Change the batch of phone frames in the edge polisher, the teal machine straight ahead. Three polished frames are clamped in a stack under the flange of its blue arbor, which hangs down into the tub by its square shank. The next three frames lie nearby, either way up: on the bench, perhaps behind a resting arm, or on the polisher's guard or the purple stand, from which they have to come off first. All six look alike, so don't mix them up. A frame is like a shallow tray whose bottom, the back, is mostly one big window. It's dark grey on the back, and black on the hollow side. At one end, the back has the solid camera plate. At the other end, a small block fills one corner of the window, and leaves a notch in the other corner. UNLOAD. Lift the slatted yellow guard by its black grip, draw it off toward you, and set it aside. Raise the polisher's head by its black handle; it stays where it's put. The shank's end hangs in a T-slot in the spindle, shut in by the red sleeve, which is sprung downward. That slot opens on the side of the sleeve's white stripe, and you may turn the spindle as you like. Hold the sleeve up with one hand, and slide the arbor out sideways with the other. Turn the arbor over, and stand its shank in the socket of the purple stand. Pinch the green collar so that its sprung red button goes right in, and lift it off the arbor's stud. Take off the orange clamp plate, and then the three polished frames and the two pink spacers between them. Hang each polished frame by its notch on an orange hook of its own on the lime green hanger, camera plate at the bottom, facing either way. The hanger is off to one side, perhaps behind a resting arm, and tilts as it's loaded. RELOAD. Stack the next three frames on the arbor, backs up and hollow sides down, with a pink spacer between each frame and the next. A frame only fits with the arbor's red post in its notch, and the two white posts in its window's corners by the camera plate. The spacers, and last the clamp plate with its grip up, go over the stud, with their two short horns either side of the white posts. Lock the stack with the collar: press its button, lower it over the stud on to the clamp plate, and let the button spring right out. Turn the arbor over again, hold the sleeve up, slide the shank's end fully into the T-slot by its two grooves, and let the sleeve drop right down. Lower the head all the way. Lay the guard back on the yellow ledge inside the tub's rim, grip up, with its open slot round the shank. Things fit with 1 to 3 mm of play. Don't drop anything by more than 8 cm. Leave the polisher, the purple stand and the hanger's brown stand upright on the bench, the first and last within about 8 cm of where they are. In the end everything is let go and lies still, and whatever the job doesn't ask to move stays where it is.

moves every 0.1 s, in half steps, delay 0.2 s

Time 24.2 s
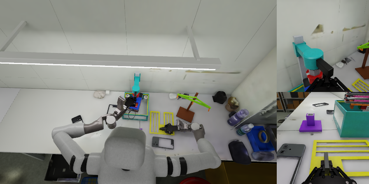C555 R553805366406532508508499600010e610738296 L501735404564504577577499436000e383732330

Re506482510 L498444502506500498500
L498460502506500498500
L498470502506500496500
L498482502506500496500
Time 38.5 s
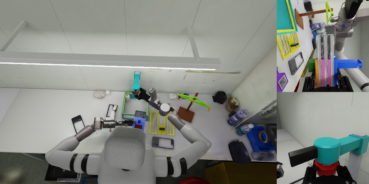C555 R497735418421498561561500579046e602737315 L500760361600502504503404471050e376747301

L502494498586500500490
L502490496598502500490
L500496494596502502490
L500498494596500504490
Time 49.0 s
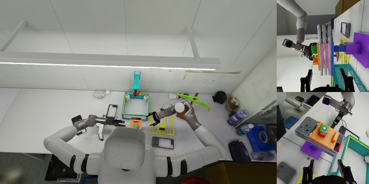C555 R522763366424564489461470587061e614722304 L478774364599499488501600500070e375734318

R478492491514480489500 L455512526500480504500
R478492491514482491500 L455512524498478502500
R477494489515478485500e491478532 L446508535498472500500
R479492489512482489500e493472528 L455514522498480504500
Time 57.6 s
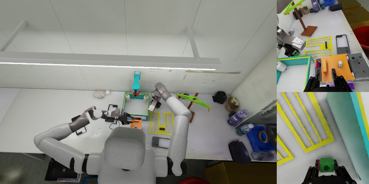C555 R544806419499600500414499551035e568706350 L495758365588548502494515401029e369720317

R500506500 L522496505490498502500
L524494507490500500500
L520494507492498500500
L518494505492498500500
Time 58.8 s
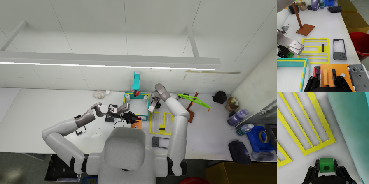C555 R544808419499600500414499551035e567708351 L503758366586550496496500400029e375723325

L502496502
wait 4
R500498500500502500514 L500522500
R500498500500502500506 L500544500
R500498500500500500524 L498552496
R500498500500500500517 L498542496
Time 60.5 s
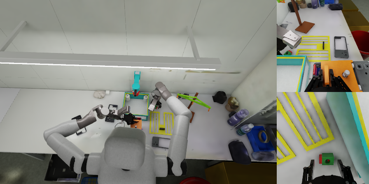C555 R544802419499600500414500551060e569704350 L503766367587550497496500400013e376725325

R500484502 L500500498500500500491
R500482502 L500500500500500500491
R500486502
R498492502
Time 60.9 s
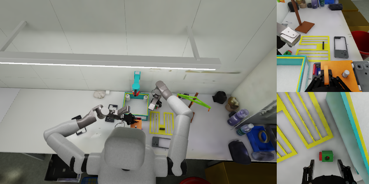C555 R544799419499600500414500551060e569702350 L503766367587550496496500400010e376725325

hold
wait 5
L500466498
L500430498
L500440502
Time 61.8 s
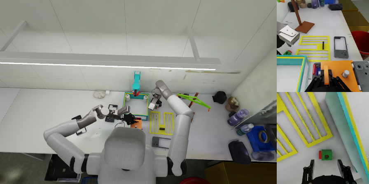C555 R544798419499600500414499551060e570701350 L503765366586550496496498400010e376725325

L500474506
hold
hold
hold
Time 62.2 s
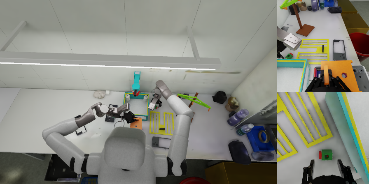C555 R544798419499600500414499551060e570701350 L503758366586550496496499400010e375723325

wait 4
R491482478494496502460 L480490495500502496491
R480464455488492507460 L459482490498504492491
R476456453488488509471 L454484492498502492491
R476458455492488504491 L446502490502506494491
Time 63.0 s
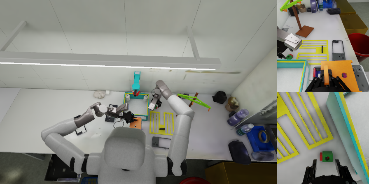C555 R542795414497600495413500549029e572699349 L499755365588547494494499400010e373721322

R476460455494488500500 L435518487506510494491
R472458453494488500500 L427530489506510494491
R483472473496492500500e498464494 L454524494502506496491
R483474473496490500500e494462494 L460534494502506500491
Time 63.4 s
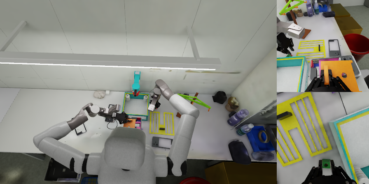C555 R537787405496599489409501542020e575692347 L488756362590542489487504401010e368719315

R482468461496488496500 L453544486504512500491
R472462453496486498500 L443556487502512502491
R483476471498490500500 L464538494500506502491
R481476471498490498500 L468540493500506502491
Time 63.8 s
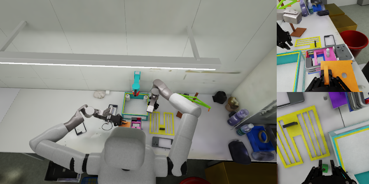C555 R532780397498599486406503535020e575686345 L479763360589542484479507402010e366718311

R476470459496488496500e490460492 L461552486502512502491
R466464454496486498500e484452491 L453564484500512506491
R483476473498490498500 L472542491498506504491
R481480471498490498500 L475542489496506504491
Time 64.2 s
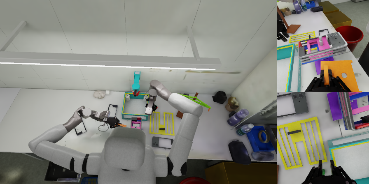C555 R528776391499599483404504529020e575681344 L472771358587544479473508404010e366719310

R474478457496488498500 L467554483498510504491
R464470450496484498500 L459566482496510506491
R477480469498490498500e482468491 L475544489496506504491
R477484469498490500500e482468491 L479544487496506504491
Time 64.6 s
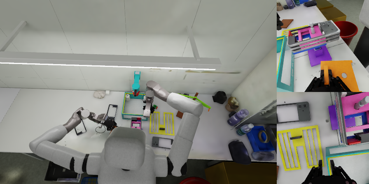C555 R523771383502598481402506521020e573675342 L465780356585546473467506406010e366720310

R474482459496488500500 L471556483496508506491
R466480452496486502500 L467564481494508506491
R476486467498490502500 L479544487496506504491
R479492473496492504500 L490540490
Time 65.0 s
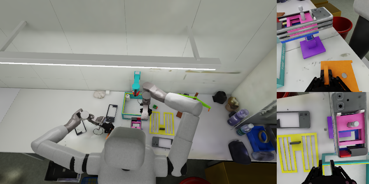C555 R518767375503598478401506514020e570670341 L460790353581549468462503408010e367723311

R479496473496494504500e486482495 L494538494498502502491
R479496475496494504500e484480493 L494540494
R487496481498494502500 L496532494
R489498484498494504500 L498526494498502502491
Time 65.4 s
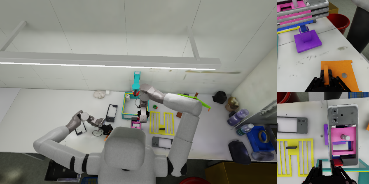C555 R513765368501597476400503508020e569667340 L457798352580550466460501409010e369725312

R491500486 L500522496
R491500488498498502500 L500518496
R492498490 L498520494e505496514
R491498488498496502500 L498520496e505496516
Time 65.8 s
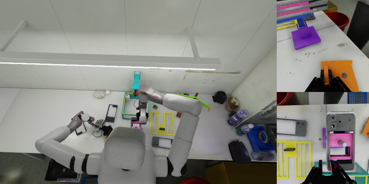C555 R511765366500597475400501505020e569666339 L456802352579550465459501409010e370727314

R489498488 L498518498
R494500492e490490496 L500510500
R496500498e490490496 L502504498
L502502498
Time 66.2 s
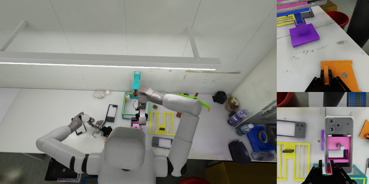C555 R509764364499596474400500504020e568666339 L456805351579550465459500409010e370726315

L502502498
L502504498
L502504498
L500502498
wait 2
R500520500500500502495 L498500500500502500514
R500538500498502502495 L498500500500502500506
R504540496 L498498502500500500517
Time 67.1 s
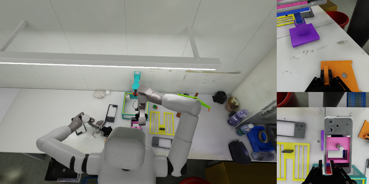C555 R509765364499597475400499503018e567666339 L456805351579550464458500409011e371727315

R502532498 L496496502500500500511
R500518498 L494482504500500500508
R500510498 L492472504
L492472506e492476502
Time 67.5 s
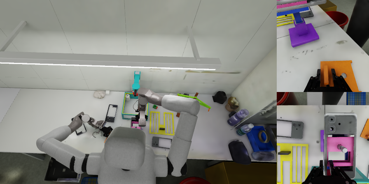C555 R509771364498596473400499504015e567668341 L455804351579550464458500409028e370726315

L494476504e494476504
L494482504
Re508510504 L494484504
Re508510504 L494484502
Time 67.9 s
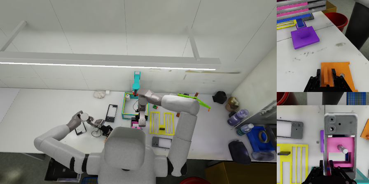C555 R509772364498596473400499504015e567669341 L455800352579550464458500409028e369723315

L494482502
L496484502
R500500498500500498485 L496490504
R502500500500500498485 L498494502
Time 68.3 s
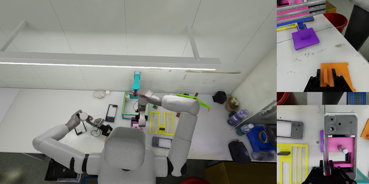C555 R509772364498596473400499504015e568670342 L454797352579550464458500409028e368721315

R500498500500498500494 L498496502
R500498500500498500495
R500500500500500500495 L498498502
hold
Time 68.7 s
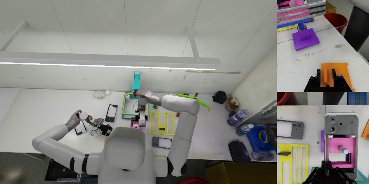C555 R509772364499596473400500504007e568669341 L454797352579550464458500409028e368721314

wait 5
R500474500
R500448500
R498432504
R500432504
R500458506
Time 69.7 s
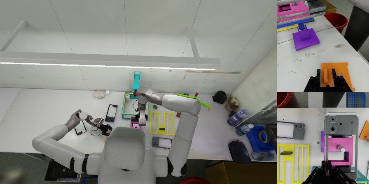C555 R509766363499596472400500504007e568667340 L453796352579550464458500409028e368721314

R500486506
hold
hold
R523486517510498496495 L524482503500496504493
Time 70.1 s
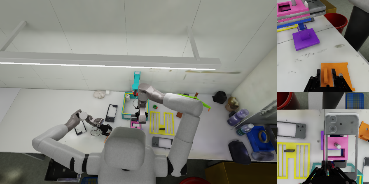C555 R509759364499596473400500504007e569663337 L453796352579550464458500409028e368720314

R544474532520496493495 L548464508500490508493
R552468540524498491495 L562452507502490506500
R535478526516498495495e507470474 L542466502502494504500
R537486528516500495495e509476476 L538466504504494506500
R554490536522500491495 L545458512504490508500
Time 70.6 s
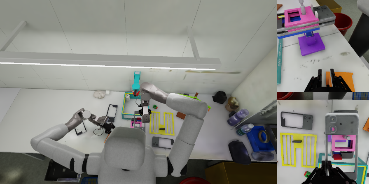C555 R517755370503599484400504502007e572660334 L462790354578554469464498407022e367718313

R558492539524500491495 L557446513506488506500
R539494526516500495495 L540462508504492504500
R541500524514502495495 L539464510504492504500
R554506532520502493495 L545460520504486506500
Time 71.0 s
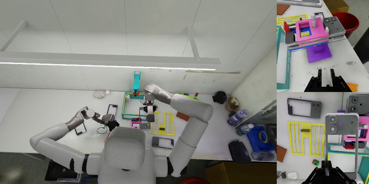C555 R526753377509600499400509502007e576657329 L471782356578558476472499404022e367716314

R562510535522502491495 L555450520506486506500
R541506522514502495495 L541464510504492504500
R543510520514502495495e542526492 L545468512502494506500
R555514527520502493495e554534490 L555470522502490508500
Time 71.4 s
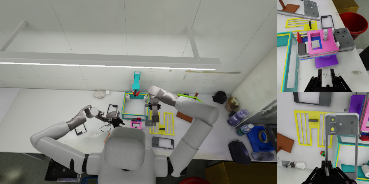C555 R537754384514598512401513505007e582658326 L479775360577562485481500402022e368715316

R559522523520504495495 L567462521504490508500
R537516514514502497495 L549474512502492506500
R541518512514502495495 L552480510502494506500
R553520518520504493495e545540486 L563484515500492508500
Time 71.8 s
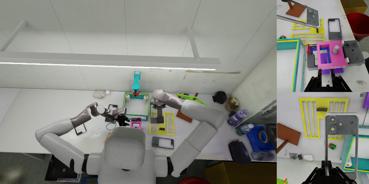C555 R548757390519595526402517509007e592664323 L490768364574567493490500401022e373715325

R563524517520506493495e553550484 L575480515500492508500
R538522508512504497495 L553486512500494506500e542518544
R542520506514504495495 L524492503e521514519
R557520511522504491495 L506500500
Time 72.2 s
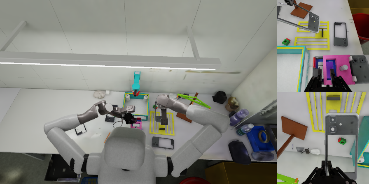C555 R558760394524590538403520514007e599671320 L501765367570571497496500400022e379716332

R562524509522504491495e549558472
R562522503522504493495e554572465
R566524499524506495495
R554522498520506493495
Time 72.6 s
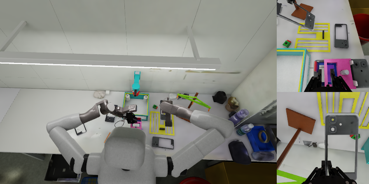C555 R569762398531581551405524520007e605677316 L502765367570571497496500400022e381717334

R556518491520506493495
R566510491526504491495e541574440
R555512487520504493495e537576444
R553514480520506495495
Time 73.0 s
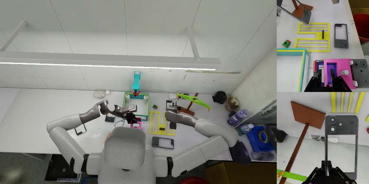C555 R584764399538565566408526528007e614688306 L502765367570571497496500400022e381718334

R559500481528506491495
R547506478518506493495
R545502474516504493495e513546437
R549488476524502491495e511546425
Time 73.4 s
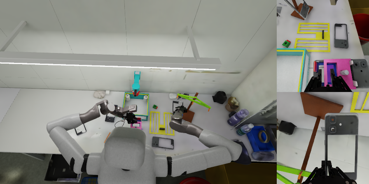C555 R594764397543553573410526535007e619699295 L502765367570571497496500400022e381718334

R551500468518506495495
R535498472514504497495
R525492481512502495495
R519496483510502498495
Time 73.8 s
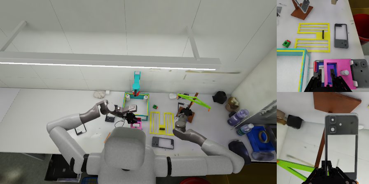C555 R603761393548538579412525541006e621705283 L502765367570571497496500400022e381718334

R515496487508500498495
R511496487506500498495
R512498489506502498495
R510498492
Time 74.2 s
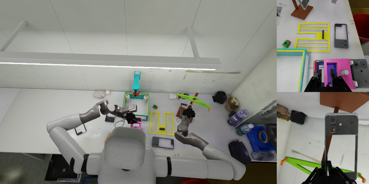C555 R608759391549531581413524543006e621707277 L502765367570571497496500400022e381718334

R510498492504500498495
R510494492506500498495
R506500494
R500502496e500490502
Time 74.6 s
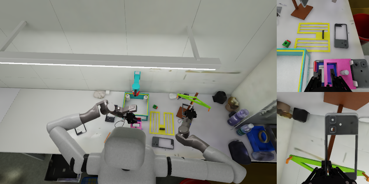C555 R610757389551527582414524545007e620708274 L502765367570571497496500400022e381718334

Re502488506
R496506498
R496506498
hold
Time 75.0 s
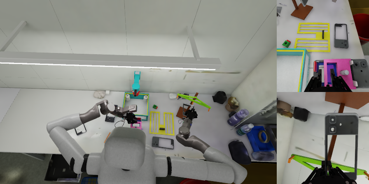C555 R611757388551526582414524546007e620707273 L502765367570571497496500400022e381718334

hold
hold
hold
hold
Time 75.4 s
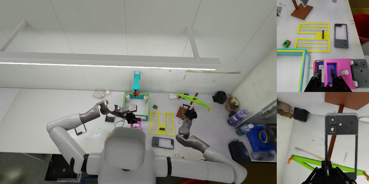C555 R610758388551526582414524545007e620707274 L502765367570571497496500400022e381718334

R509500518 L500518500
R515498531502502500495 L500532500
R517494529 L500530498498502500500
R513496523 L500520498
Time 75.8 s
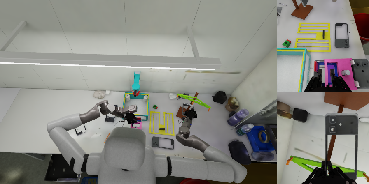C555 R611758390551527582414524545007e620707275 L502767367570571497496500400022e381718334

R513498521 L500516500
R511496522 L500514498
R511496520 L500510498
R507496512 L500506500
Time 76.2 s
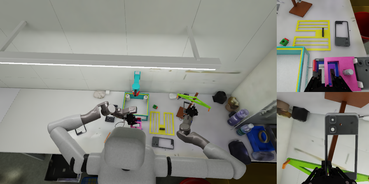C555 R614758395551526582414524546007e621706279 L502771367570571496495500400022e381720334

R504502506
R502510504
R502516504
R504516502
